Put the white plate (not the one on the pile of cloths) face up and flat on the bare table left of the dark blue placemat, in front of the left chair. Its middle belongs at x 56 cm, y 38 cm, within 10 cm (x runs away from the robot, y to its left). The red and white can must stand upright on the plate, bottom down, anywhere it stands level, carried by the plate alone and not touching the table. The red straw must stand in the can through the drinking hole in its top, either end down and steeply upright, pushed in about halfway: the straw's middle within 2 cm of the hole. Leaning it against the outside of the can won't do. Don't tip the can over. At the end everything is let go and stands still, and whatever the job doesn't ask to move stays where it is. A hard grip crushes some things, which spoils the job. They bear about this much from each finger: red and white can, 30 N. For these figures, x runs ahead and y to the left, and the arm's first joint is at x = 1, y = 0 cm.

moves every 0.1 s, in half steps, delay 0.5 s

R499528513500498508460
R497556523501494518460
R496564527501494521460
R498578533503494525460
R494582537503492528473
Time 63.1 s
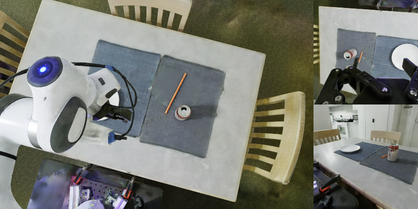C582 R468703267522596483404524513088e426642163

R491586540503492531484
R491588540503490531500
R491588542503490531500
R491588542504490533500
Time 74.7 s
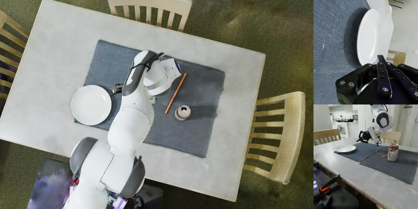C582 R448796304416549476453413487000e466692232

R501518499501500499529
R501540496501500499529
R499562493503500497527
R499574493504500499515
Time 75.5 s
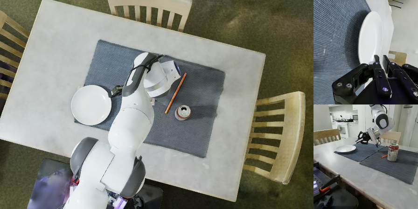C582 R447799302416549476452413489026e466693232

R483534503506496500500
R482530504506496500500
R482528504504496499500
R482526504504498499500
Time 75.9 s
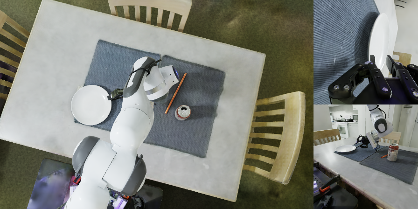C582 R446807300416549477452413489029e467695233

R484532504504498499500
R486536506504498499500
R489534506504496499500
R491528508506496500500
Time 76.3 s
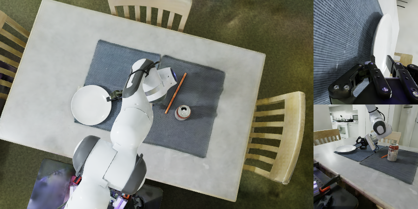C582 R444809299416549476453413489029e467696233

R496524510507496499500
R497520511507496499500
R497518511506496500500
R496516510504496499500
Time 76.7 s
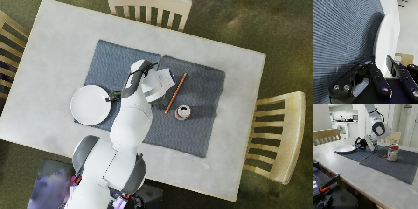C582 R443811298416549477452413490029e466696233

R496516510
R497516511
R499514510
R503508509
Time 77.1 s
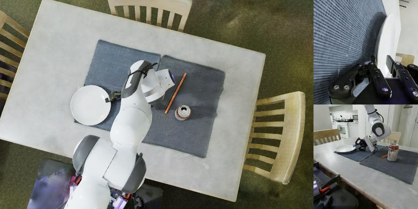C582 R443812298416549477452413489029e466697234

R507504507
R507504504
R506504500
R503504497
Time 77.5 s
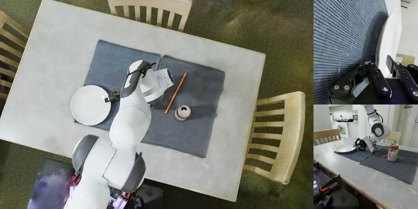C582 R441813299416550476452413487029e466697234

R504504496
R504504496
R504504496
R503504497
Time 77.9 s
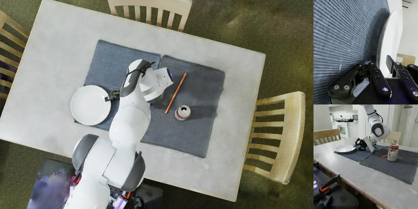C582 R442813300417550477452413486029e466698234

R503504497
R503500497
R503496497
R494496494
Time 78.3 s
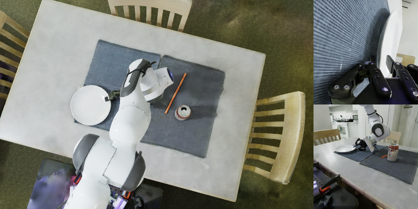C582 R442813300416550476452413486029e466698235

R489496491
R483496491
R480496489
R475496489
R469496486
R468496484
R470496484
R476496484
R479496484500502497471
R480496483500502497471
R482496484500502497473
R480488483500502500488
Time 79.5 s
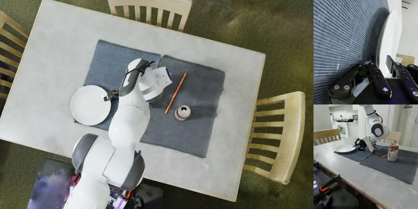C582 R440813300416549476453413486029e465698235

R485486482499500501493
R487488484499500501493
R493490487500500503493
R496492493
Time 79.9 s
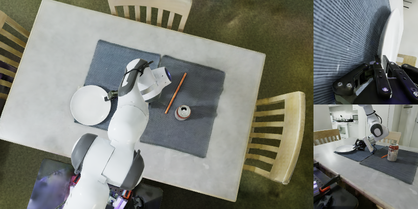C582 R440814300417550476452414486009e465698235

R500492497
R501492501
R503494503
R503494503
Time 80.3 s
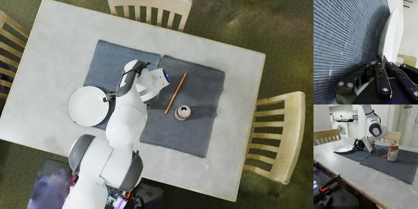C582 R437814299417551477451414486007e464696234

R503494503
R503494503
R503494503
R500494503
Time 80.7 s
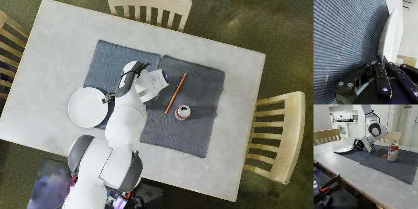C582 R437814298417551477451414486007e464695234

R499494501
R499496501
hold
hold
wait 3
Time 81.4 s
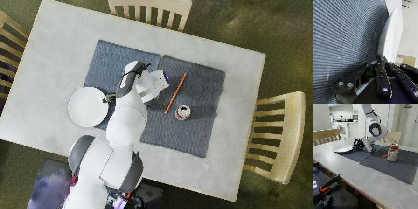C582 R437813298417550477452413486007e464695234

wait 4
R493494504
R484484510
R462482521499504499493
R442480532499508499493
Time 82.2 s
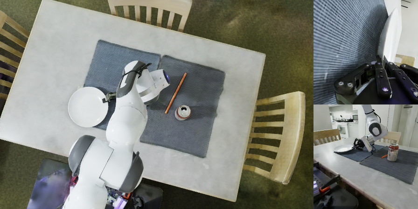C582 R437812298416550477452413486007e464694234

R426486542497512497493
R415496545497514494493
R432502531496512493493
R431506526496514493493
R428506526496516493493
R445506518496514493493
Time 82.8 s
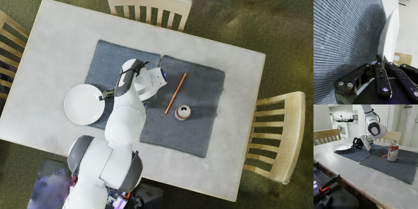C582 R431809303414547479454412486007e463694234

R436506521496514493493
R429504525496514493493
R443504519496512493493
R435504522497514491493
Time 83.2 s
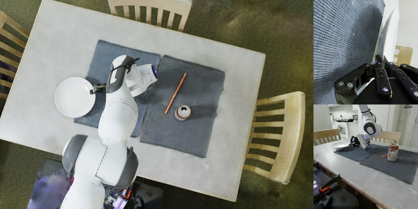C582 R420809310413547484454412489007e460694236

R429506528497516491493
R443506519497514491493
R442506515496512493493
R448506515496512493493
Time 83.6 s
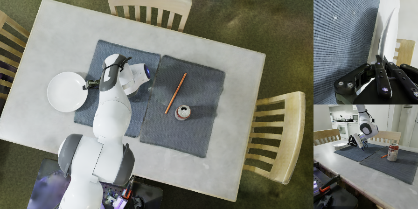C582 R412809314412547488454412492007e457694237

R449506517496512493493
R459508512496510493493
R465514507496508493493
R472518505496506493493
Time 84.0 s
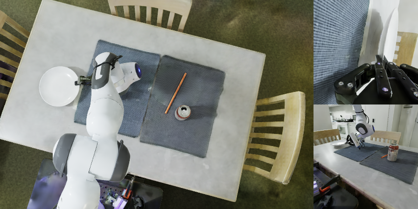C582 R402809320412547494453412495007e454694238

R476522504497506494493
R477524506497506494493
R482524504497506494493
R482528504497506494493
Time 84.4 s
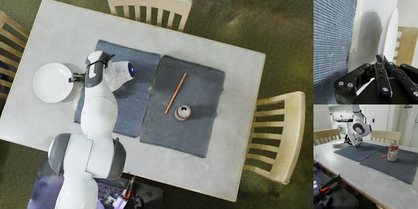C582 R396809323412547497453412497007e451694239

R480530506497504494493
R480532506497504494493
R480532506497504494493
R484528507499504496493
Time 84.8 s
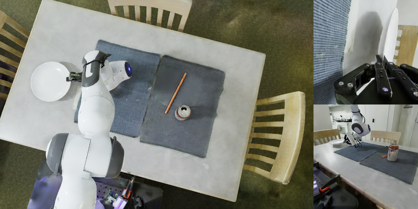C582 R393809324412548498452412497007e450694239

R489524508499504496493
R491520508499504496493
R493520510499504496493
R493520510499504496493
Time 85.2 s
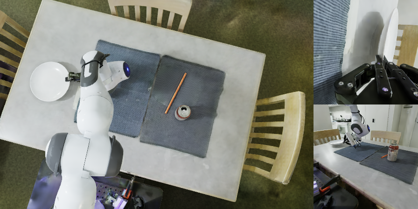C582 R391811324413548498452413498007e449694240

R493518507
R494512506
R496508504
R500502503
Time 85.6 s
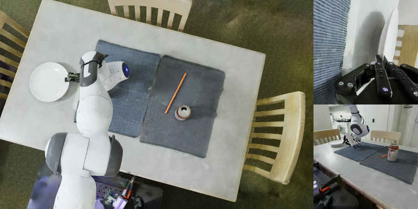C582 R391811324413549498451413498007e449695240

R503500503
R506500500
R504500499
R503500497
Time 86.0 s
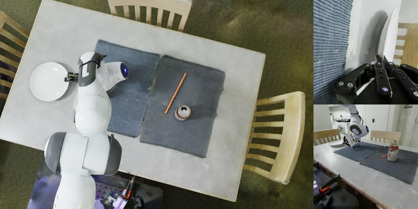C582 R389814325413550499450413499007e448696241

hold
hold
hold
hold
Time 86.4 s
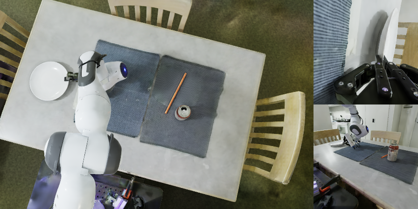C582 R390814325413550499450413499007e448696241

hold
hold
hold
hold
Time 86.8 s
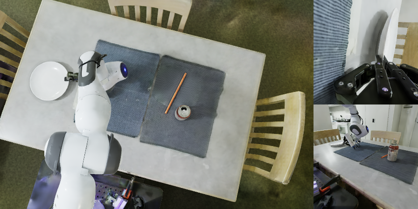C582 R390814325413550499450413499007e448696241

hold
hold
hold
hold
hold
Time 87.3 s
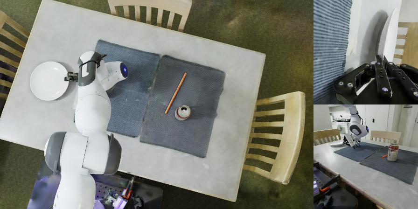C582 R390814325413550499450413499007e448696241

hold
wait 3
R500500497500500500514
R500500497500500500514
R500500497500500500514
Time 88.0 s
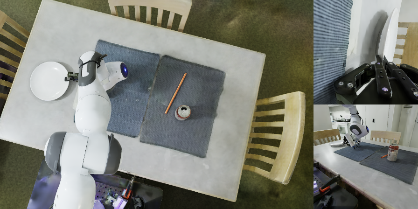C582 R390814325413550499450413500007e448696241

hold
hold
hold
hold
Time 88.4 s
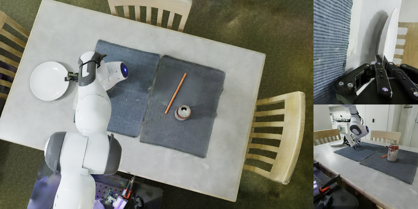C582 R390814325413550499450413500017e448696241

hold
hold
hold
hold
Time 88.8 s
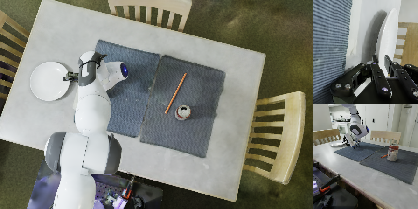C582 R390814325413550499450413500021e448696241

R513496499
R525492500
R537486500
R544482499
R550464499
R554448498
R552418496
R550394493
R544394488
R537404483496496496500
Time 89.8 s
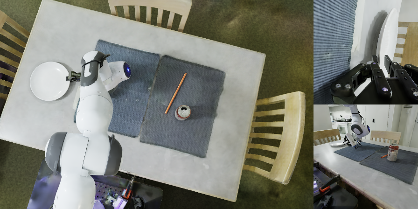C582 R394812325414550500450414500021e449695240

R524442479494496494500
R514476477494496494500
R509500477494496494500
R506512480494496497500
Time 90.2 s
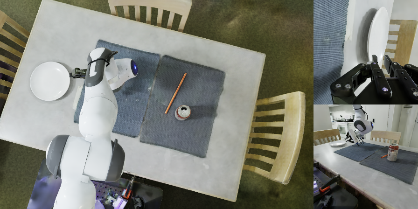C582 R402799328412548502452412499021e451689237

R507514484496496496500
R509510489496496496500
R509506494
R506502497
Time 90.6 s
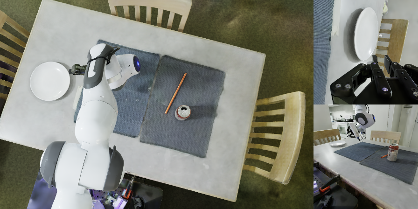C582 R404789327413548502452413498021e451682233

hold
R497498503
R496498504
R497500503
